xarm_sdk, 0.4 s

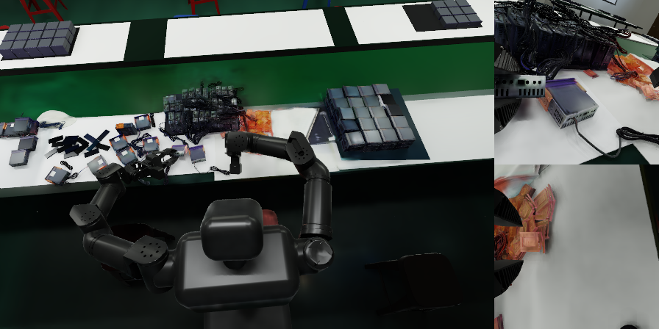R 588 -60 60, 45 -27 -85, 21 96 -19, 38. L 584 287 56, 61 -65 -44, -57 2 -82, 28. Camera -140 -38 1232, 48 -2 -88, -8 -100 -2
right.set_servo_cartesian([588.4, -60.1, 60.0, -167.5, 28.9, 173.7])
right.set_gripper_position(339)
left.set_servo_cartesian([584.3, 287.0, 55.5, -118.5, -21.5, -125.7])
left.set_gripper_position(248)

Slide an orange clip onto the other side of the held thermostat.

right.set_servo_cartesian([588.5, -60.7, 54.9, -165.8, 29.0, 175.6])
right.set_gripper_position(345)
left.set_servo_cartesian([588.8, 287.0, 53.4, -121.2, -20.2, -124.4])
left.set_gripper_position(450)
